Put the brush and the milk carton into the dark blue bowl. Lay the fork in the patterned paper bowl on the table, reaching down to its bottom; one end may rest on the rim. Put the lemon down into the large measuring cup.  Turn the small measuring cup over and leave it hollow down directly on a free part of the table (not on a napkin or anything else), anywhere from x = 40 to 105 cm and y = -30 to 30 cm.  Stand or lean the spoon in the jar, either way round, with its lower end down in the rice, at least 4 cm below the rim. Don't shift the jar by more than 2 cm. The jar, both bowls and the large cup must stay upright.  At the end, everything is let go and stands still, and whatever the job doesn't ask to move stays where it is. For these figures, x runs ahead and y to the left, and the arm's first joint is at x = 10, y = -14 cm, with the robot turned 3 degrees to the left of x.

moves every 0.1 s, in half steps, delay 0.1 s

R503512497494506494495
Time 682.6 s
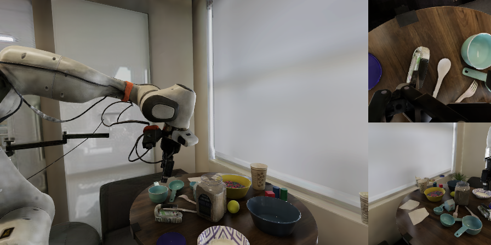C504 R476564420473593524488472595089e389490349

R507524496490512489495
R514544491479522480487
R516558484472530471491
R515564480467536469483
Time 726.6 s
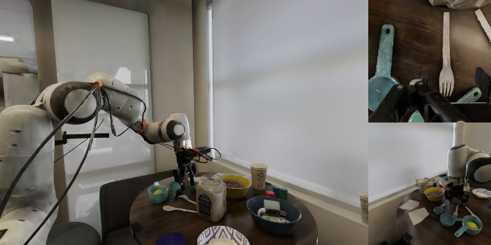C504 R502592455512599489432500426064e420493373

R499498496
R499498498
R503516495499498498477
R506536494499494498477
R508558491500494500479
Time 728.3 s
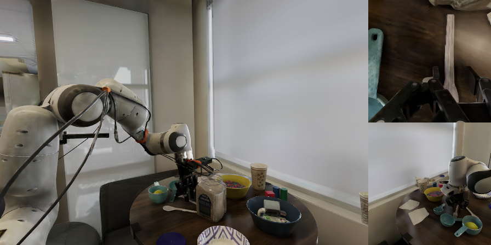C504 R504604452513598488434500425034e424495374

R499504504500498500471
R499500504500500500480
R499498503500500500484
R499500503500500500484
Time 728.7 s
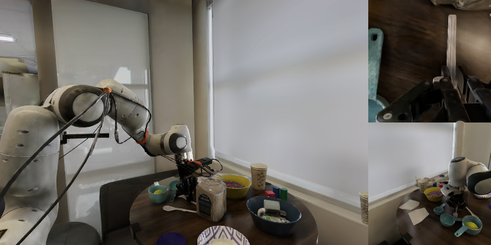C504 R504605452513598489434500425016e425495374

R499500503500500500485
R494478502
R490458503
R485430505
R479406501
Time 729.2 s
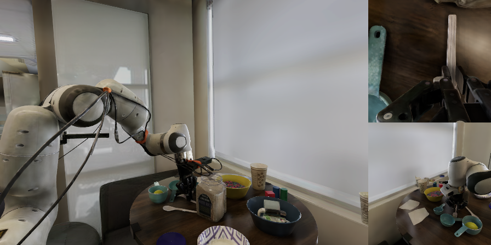C504 R504604454514598489434501424015e424495374

R470390499
R463382497
R461384498498498507490
R460386499498498507490
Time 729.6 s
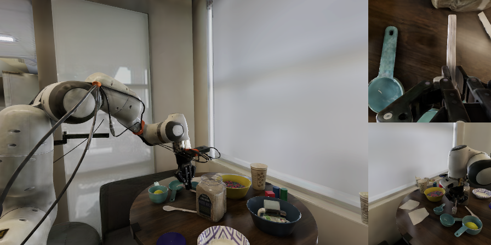C504 R502590455516598489433503426015e419493373

R459390497499496509490
R458394495499496509490
R457400472498494507490
R455406452497494505490
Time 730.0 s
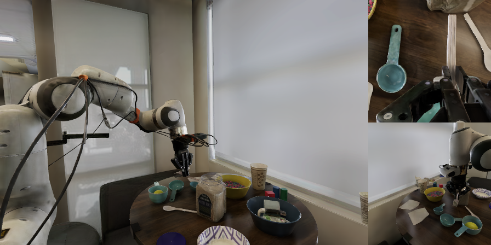C504 R499575455516598488433502426015e413491371

R451426409494494502490
R449442371492494501490
R448460340491494499490
R445472325491494497490
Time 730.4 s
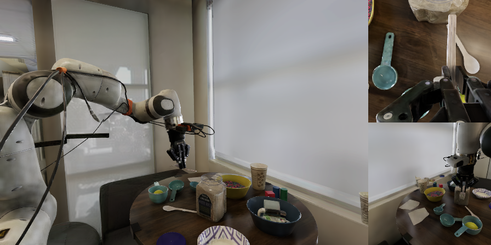C504 R496563443519597485434502425015e401490365

R450482316490494495490
R457490316489492493490
R481506321491492492490
R508518327490492489490
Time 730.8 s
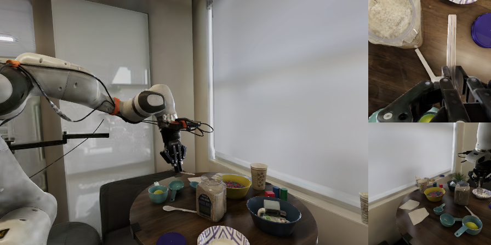C504 R492560421522596481434500425015e387490357

R543534341489490487490
R566546354487490487490
R585556373487490487490
R598562388488490489490
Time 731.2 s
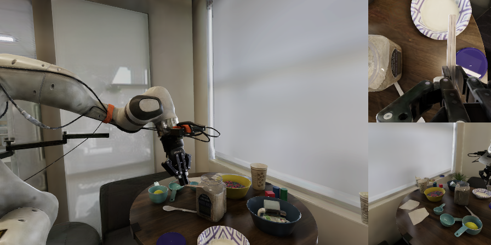C504 R500565398529593477436501423015e379491352

R606564400489490491490
R613566408489492491490
R614564416489492493490
R609562422490492495490
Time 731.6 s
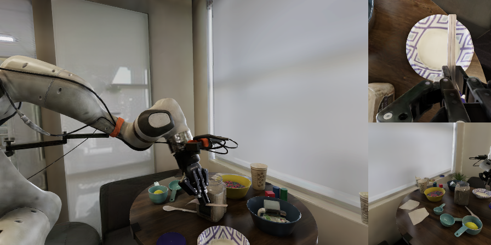C504 R518575381537589473438502422015e386490354

R591550437491494497490
R576536448492494496490
R551516469495496497490
R532504483
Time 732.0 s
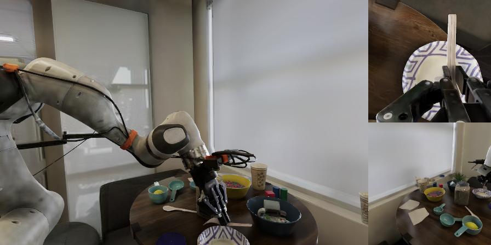C504 R528582374539587471439501420015e395489356

R518494490
R512492492
R510492492
R510494491
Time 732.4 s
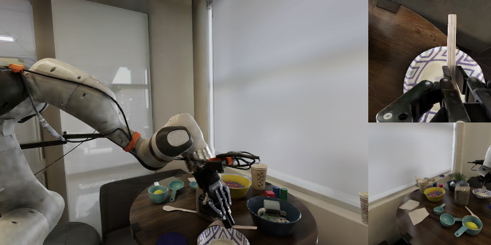C504 R530583373540587471440501420015e397489356

R508494491
R506498494
hold
hold
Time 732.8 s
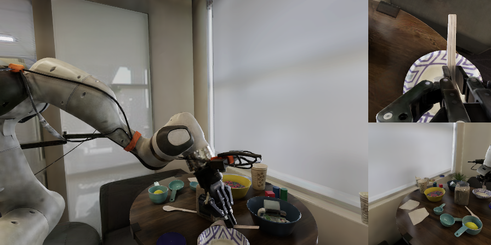C504 R531582372540587470440501420015e397489356

hold
hold
hold
hold
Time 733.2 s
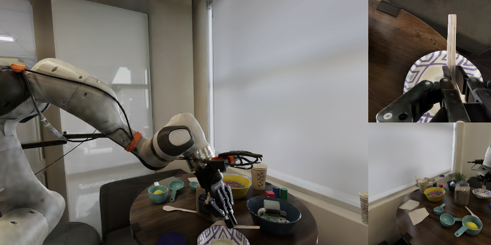C504 R531582372540587470440500420015e398489357

hold
R499522498
R502546499
R504566499
R504578501
R501576502
R497568503
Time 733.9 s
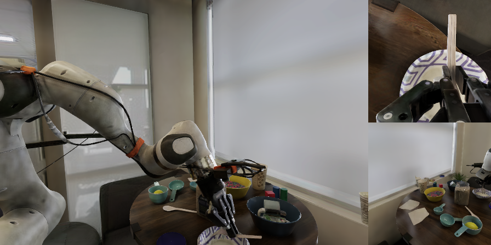C504 R533591371539587470441498419015e403489357

R495544504
R495524504
R495510504
R494504502
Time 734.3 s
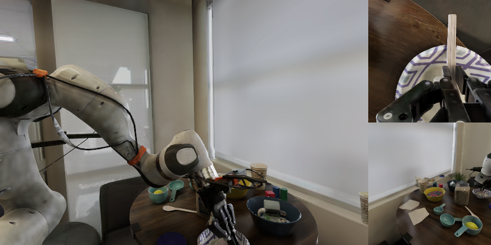C504 R533597372539587470441498419015e407489358

R494502502503504497514
R494504502503504497514
R494504502501502497514
R494502500501502497506
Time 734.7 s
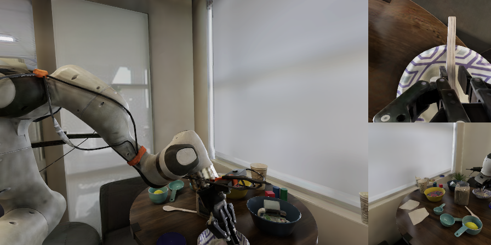C504 R533597372539587470441499420026e407489358

R494482500
R494460500
R478442505500498500500
R461432511501496502500
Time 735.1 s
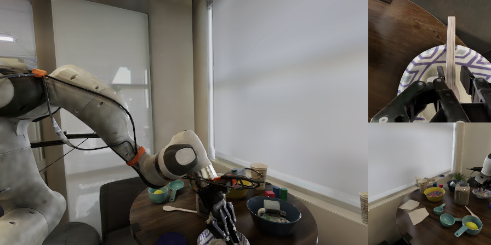C504 R533596372541586470440501420029e405489358

R421432522500490506505
R385436534501484508505
R356438541501480510508
R337438543501478510500
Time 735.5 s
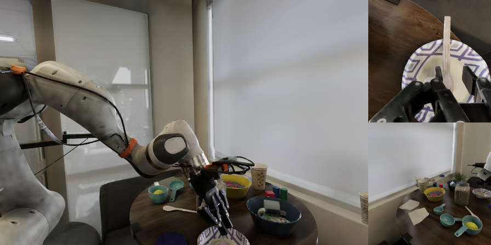C504 R526587376543586473443502418034e394489356

R333444555501476510508
R334450565501474510500
R355472590501470510509
R376490610504468511505
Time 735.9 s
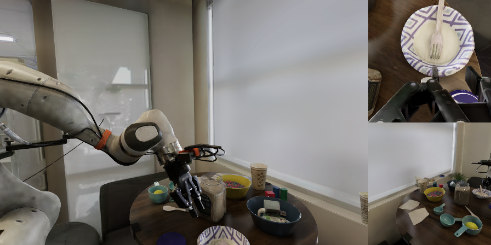C504 R503578387544587478454501411043e374493348

R411516628502468512509
R442534637502468514505
R473552642501472515509
R496562649502474514500
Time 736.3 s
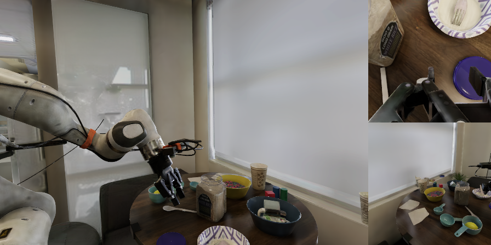C504 R493579403546587484466500406052e370495345

R513564649503478516507
R521562647502480514500
R523552627502486514500
R522542606501488510500
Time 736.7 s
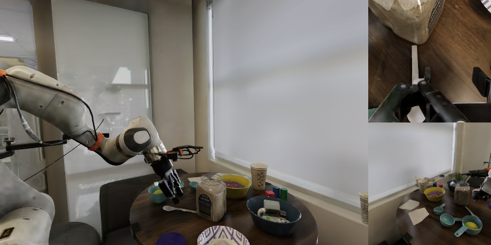C504 R493588421544589490478500403059e381491351

R517524572501492508500
R513512546499496504500
R509502529
R504496520
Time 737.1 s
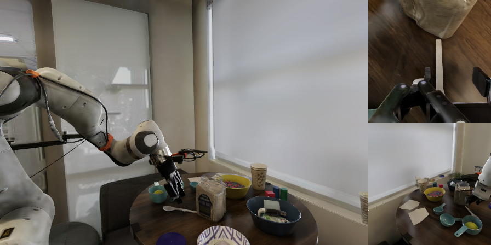C504 R495593430542590492481500402059e391489357

R501494516
R501496516
R500498513
R500500506
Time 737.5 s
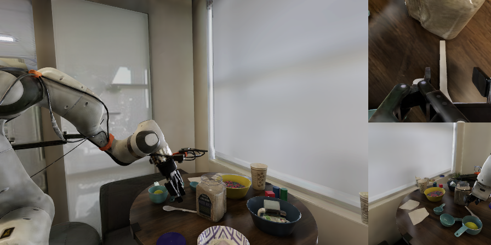C504 R496592432542590492482500402059e392489358

hold
hold
R500500494
R501498496
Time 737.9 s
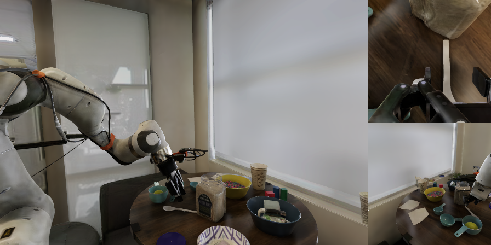C504 R496593433542591492482500402059e393489358

R499498496
hold
hold
hold
